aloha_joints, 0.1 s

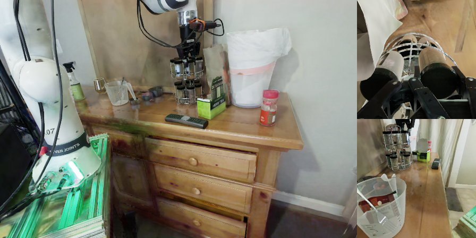R joints 26 6 -4 -112 1 119 -92, 542 221 214, -1 2 -100, -92 -40 0, 45. Camera 214 -590 360, 25 86 -45, 94 -33 -10
[0.448, 0.105, -0.069, -1.950, 0.020, 2.075, -1.607, 0.52]

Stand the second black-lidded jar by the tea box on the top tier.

[0.446, 0.107, -0.069, -1.951, 0.028, 2.073, -1.622, 0.69]
